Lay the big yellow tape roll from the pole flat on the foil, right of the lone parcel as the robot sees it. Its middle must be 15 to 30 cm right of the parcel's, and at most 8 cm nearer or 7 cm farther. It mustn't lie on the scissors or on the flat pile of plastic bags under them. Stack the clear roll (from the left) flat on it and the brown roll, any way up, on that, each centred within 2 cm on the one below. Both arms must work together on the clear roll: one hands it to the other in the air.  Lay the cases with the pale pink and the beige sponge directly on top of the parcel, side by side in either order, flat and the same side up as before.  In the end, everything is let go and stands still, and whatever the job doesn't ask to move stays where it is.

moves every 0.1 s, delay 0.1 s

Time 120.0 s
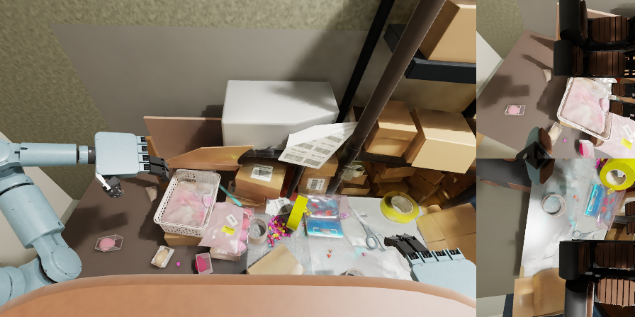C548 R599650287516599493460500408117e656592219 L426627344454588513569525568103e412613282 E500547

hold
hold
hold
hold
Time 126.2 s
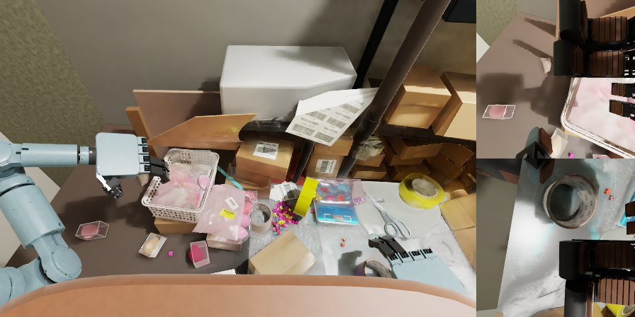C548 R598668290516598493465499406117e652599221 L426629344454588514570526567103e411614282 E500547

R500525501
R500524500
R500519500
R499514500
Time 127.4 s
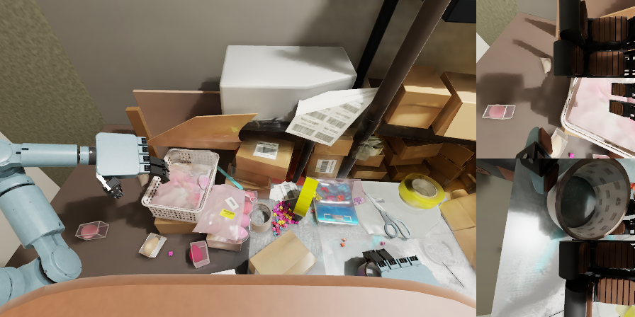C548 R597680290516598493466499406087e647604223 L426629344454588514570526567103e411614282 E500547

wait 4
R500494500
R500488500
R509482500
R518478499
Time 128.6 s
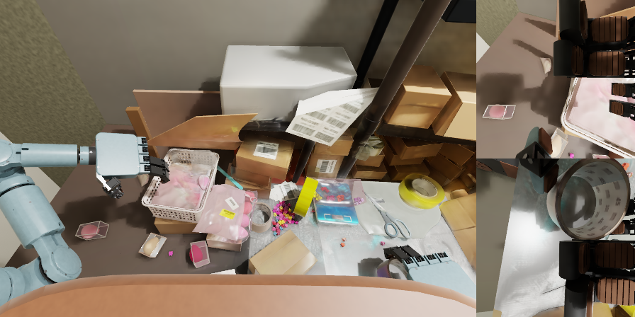C548 R612672289515599493466499406087e657592223 L426629344454588514570526567103e411614282 E500547

R544502498
R540504498
R526509499
R514514500
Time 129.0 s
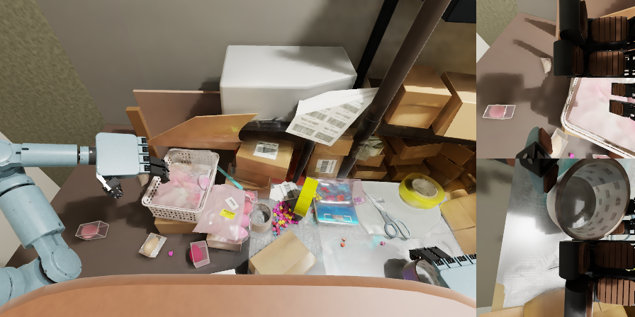C548 R629673288515599493466499406087e661584224 L426629344454588514570526567103e411614282 E500547

R504515500
R501514500
R500512500
R500509500
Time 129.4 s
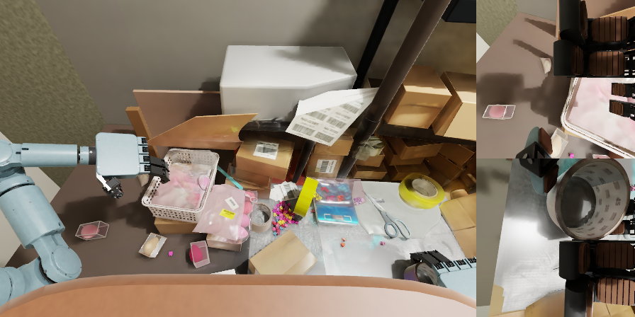C548 R631679288516598493466499406086e659587224 L426629344454588514570526567103e411614282 E500547

R499505500
hold
hold
hold
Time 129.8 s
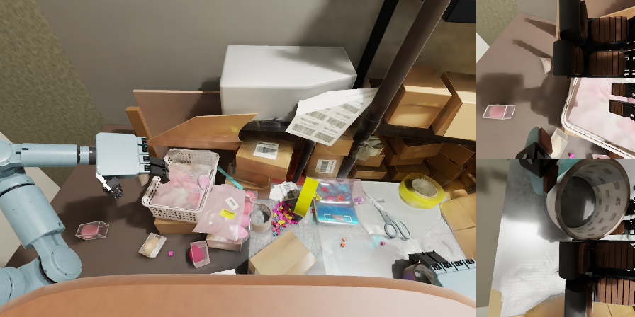C548 R631680288516598493466499406086e658589224 L426629344454588514570526567103e411614282 E500547

R500500500500500500539
R500501500500500500539
R500501500500500500530
hold
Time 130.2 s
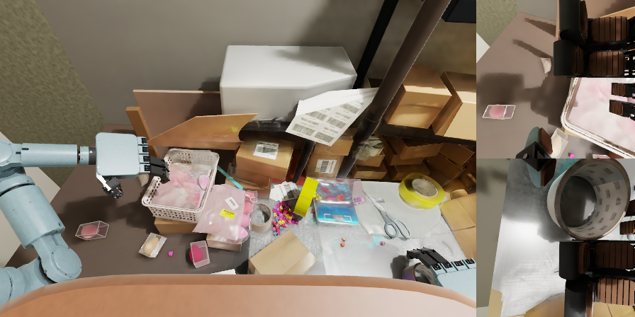C548 R631680288516598493466499406109e658589224 L426629344454588514570526567103e411614282 E500547

hold
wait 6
R500496500
R500493500
R501491500
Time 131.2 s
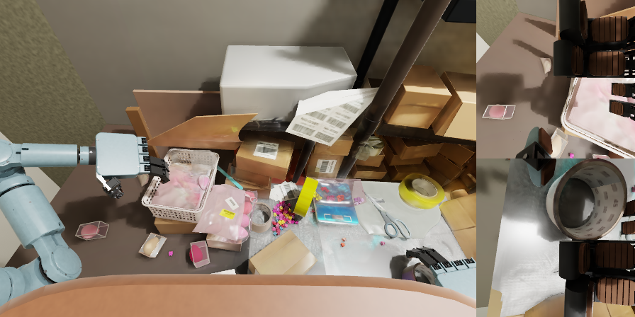C548 R631679288516599494466499406110e659588224 L426629344454588514570526567103e411614282 E500547

R501490500
R500486500
R500482500
R492477506499503505500
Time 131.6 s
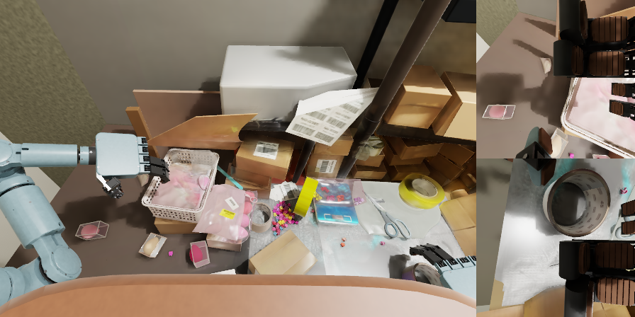C548 R631673288516599494466500406110e661584224 L426629344454588514570526567103e411614282 E500547

R484473511499506509500
R468484522498511517492
R455496530496515524492
R450495533497516526489
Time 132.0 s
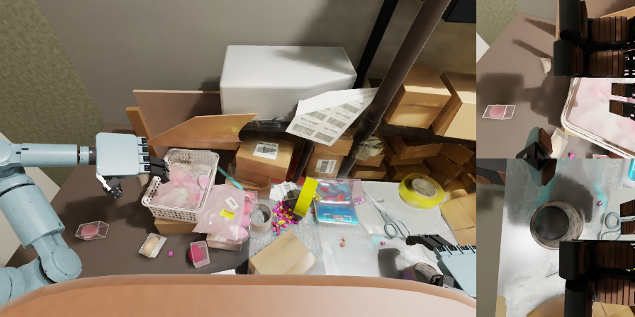C548 R624666293501600491458492410108e662581224 L426629344454588514570526567103e411614282 E500547

R451492532497517527494
R453489530497517527489
R454485529498516527492
R458482528498516527488
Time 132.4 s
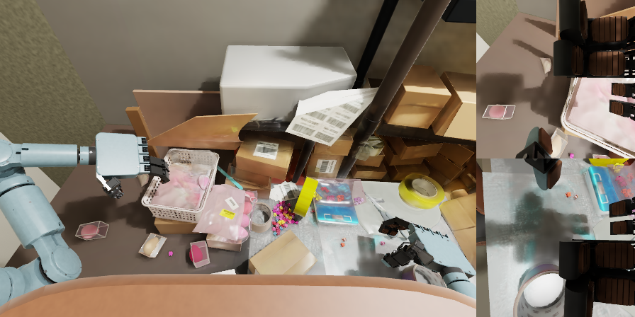C548 R601662308456589492443465425085e653597225 L426629344454588514570526567103e411614282 E500547

R461480527498516527491
R465482527497515527490
R468485527497515527494
R471490528496515527500
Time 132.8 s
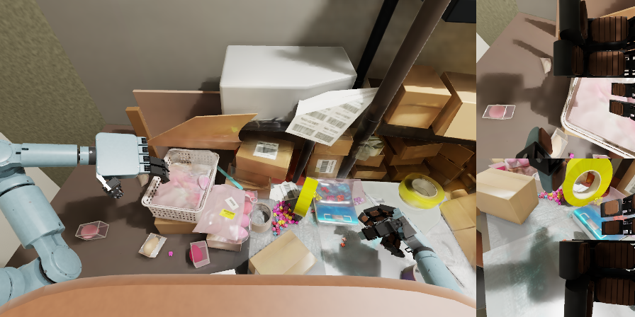C548 R586655320424565503446440441067e642610229 L426629344454588514570526567103e411614282 E500547

R473496529494514528500
R475502531493514527500
R476508532493514526500
R478511528494512522500
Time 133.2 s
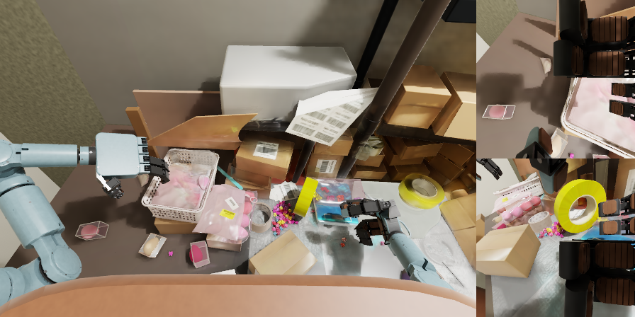C548 R576655333407531519464417458064e629619236 L426629344454588514570526567103e411614282 E500547

R482512524494510519500
R488509518495506513500
R492506512497504508500
R495504508498503506500
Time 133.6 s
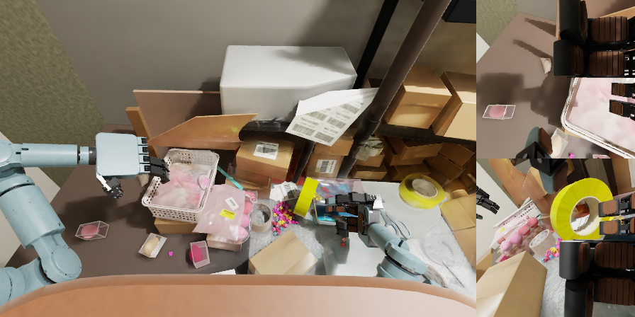C548 R569659342405509530481407468064e620623242 L426629343454588514570526567103e411614282 E500547

R496504505498502504500
R498502503
hold
hold
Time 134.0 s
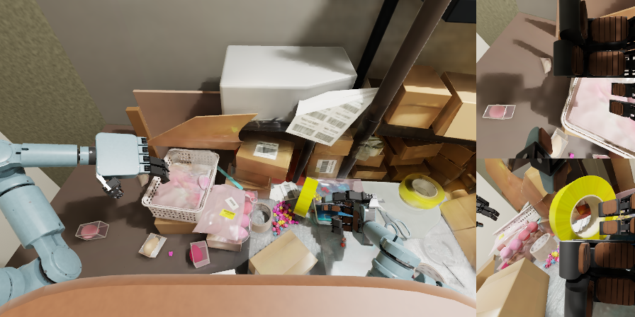C548 R568660343405505532485406470064e618624243 L426629344454588514570526567103e411614282 E500547

hold
R496501503
R492502507500501500500
R486501511501502500500
R480501513
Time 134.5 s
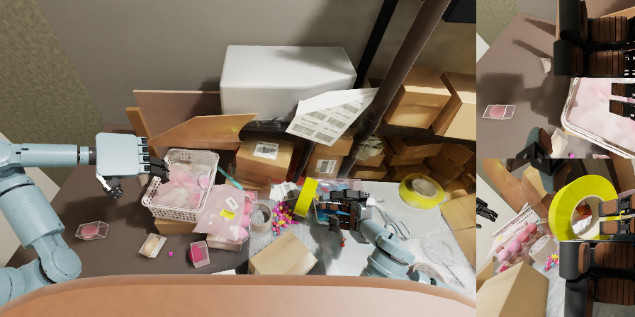C548 R566660346406505533485406470064e616624245 L426629344454588514570526567103e411614282 E500547

R478500513
R479499511
R483499508
R487500506
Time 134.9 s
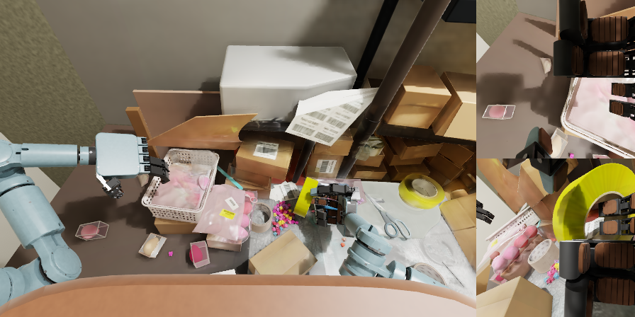C548 R557660351406505534484406470064e609624251 L426629343454588514570526567103e411614282 E500547

R494500503
R498500501
R500500500500501500460
R500500500500501500460
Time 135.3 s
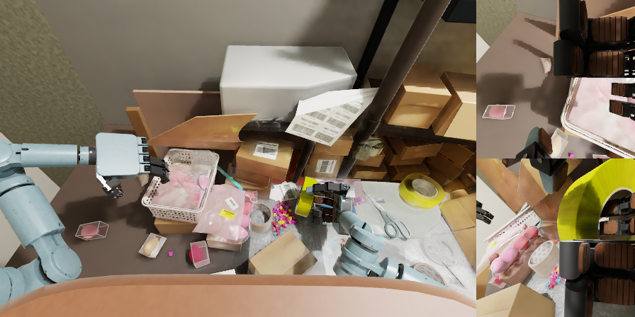C548 R555660352406505534484406470064e606624252 L426629343454588514570526567103e411614282 E500547

R499501500500500500474
R500501500500500500477
R500500500500500500478
R500500500500500500478
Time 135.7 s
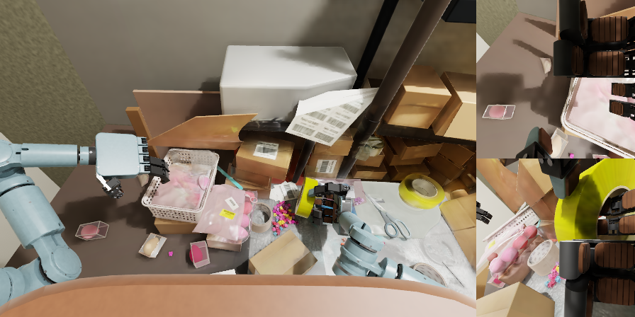C548 R555661351406505534484406470033e606624252 L426629343454588514570526567103e411614282 E500547

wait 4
R503494499
R506488498
R512477495
R518468493
R519461480501498498490
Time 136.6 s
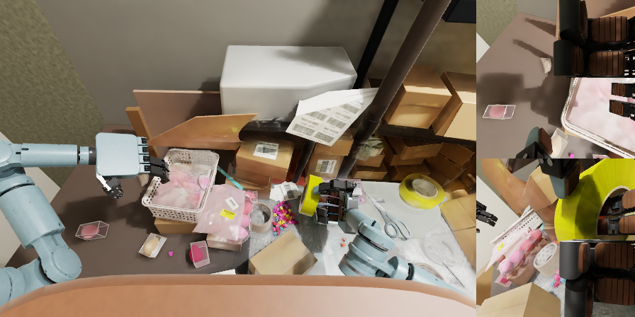C548 R558653350406506534484406470033e609624251 L426629343454588514570526567103e411614282 E500547

R518458467502496495490
R512468454504493489490
R506478444506490484490
R506493444506486480490
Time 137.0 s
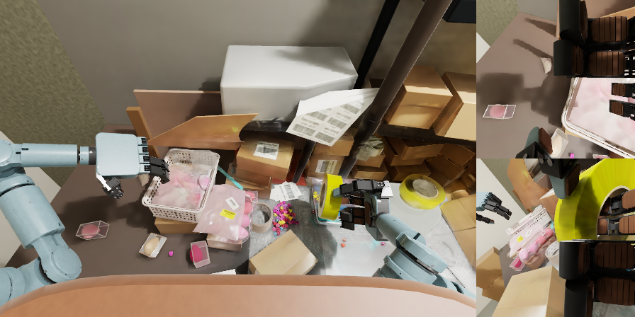C548 R565637334405517526474410464033e616624245 L426629344454588514570526567103e411614282 E500547

R508503450507484476490
R509510455508484474490
R509512459508484475490
R509514462507484475490
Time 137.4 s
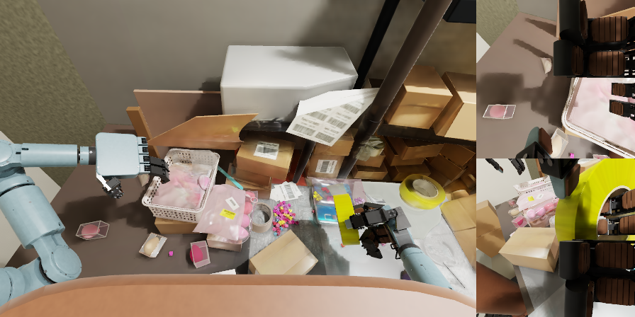C548 R568638314413548509455428447033e628620233 L426629344454588514570526567103e411614282 E500547

R509515463508484474490
R508516465508484474490
R508517466507484474490
R508518467508484474490
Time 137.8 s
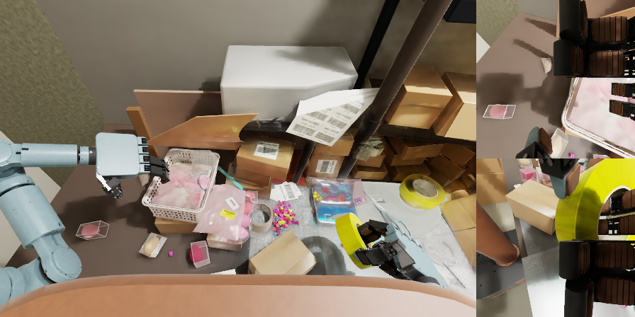C548 R571644298437578497448455428032e638613227 L426629344454588514570526567103e411614282 E500547

R507518468508484474490
R507520470507483474490
R507521472508483475490
R507525478508484475490
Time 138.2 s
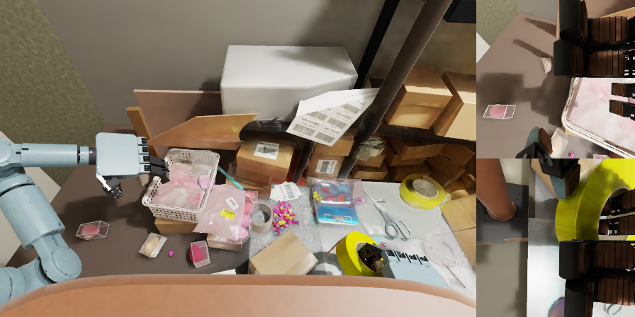C548 R573650286468595495454480413032e643609224 L426629344454588514570526567103e411614282 E500547

R506529482508484475490
R505535498507487479490
R506539513505489483490
R504528515503493489490
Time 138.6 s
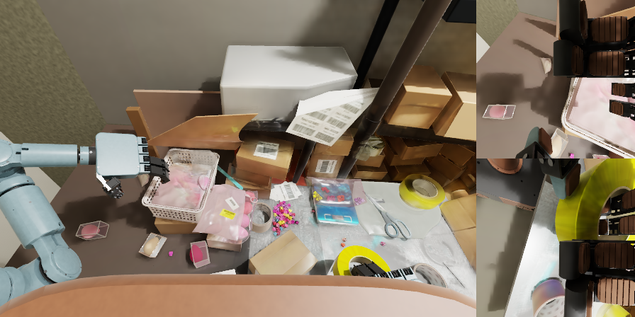C548 R576665280507600503475505403032e643609226 L426629344454588514570526567103e411614282 E500547

R503518511503496493490
R501508505502498497490
R501502502
hold
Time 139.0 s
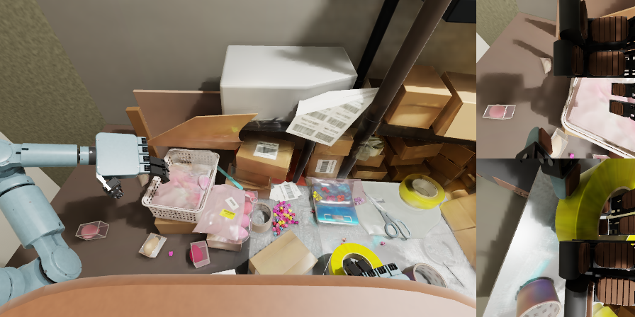C548 R577672284515599507481510402032e642610229 L426629344454588514570526567103e411614282 E500547

hold
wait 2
R500507501500501503490
R500513502501501506490
R500518502501500507490
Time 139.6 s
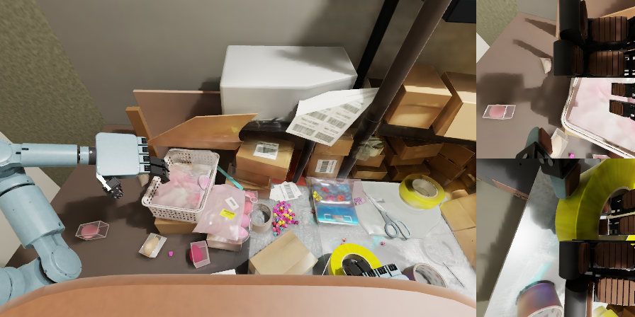C548 R577673284513599506480509402032e642610229 L426629344454588514570526567103e411614282 E500547

R500521502501499507490
R501520501501500503490
R501517500
R499512500
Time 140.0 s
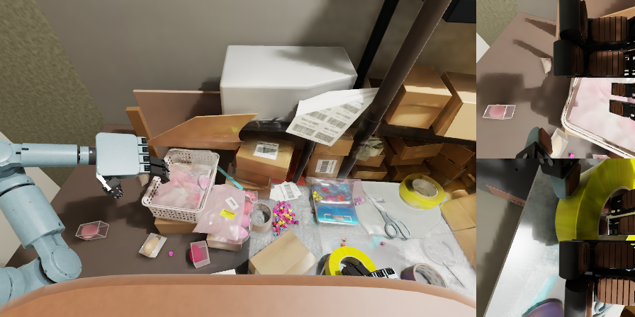C548 R577681285504600508480509403032e638613230 L426629344454588514570526567103e411614282 E500547

R500509500
R500505500
hold
hold
